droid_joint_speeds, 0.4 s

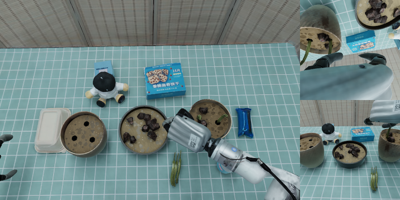R joints 29 -68 35 -106 -111 27 -45, 424 -124 208, 63 -9 -77, 23 97 7, 36, tips 1 102 124, -9 135 144, -13 84 77, -31 89 70, -47 89 61. L joints -7 -65 -4 -90 87 83 7, 334 414 173, 46 -36 -81, 88 4 48, 96, tips -1 70 144, 10 156 152, 17 85 87, 30 82 75, 47 84 65. Camera 220 -23 861, 39 0 -92, -3 -100 -1

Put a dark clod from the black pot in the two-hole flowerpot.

[1.05, -0.19, -0.78, 0.84, -0.41, 0.28, 1.52, 0.58, 0.000, 0.000, 0.000, 0.000, 0.000, 0.000, 0.000, 0.000, 0.000, 0.000, 0.000, 0.000, 0.000, 0.000, 0.000, 0.00, 0.00, 0.00, 0.00, 0.00, 0.00, 0.00, 0.01, 0.000, 0.000, 0.000, 0.000, 0.000, 0.000, 0.000, 0.000, 0.000, 0.000, 0.000, 0.000, 0.000, 0.000, 0.000]
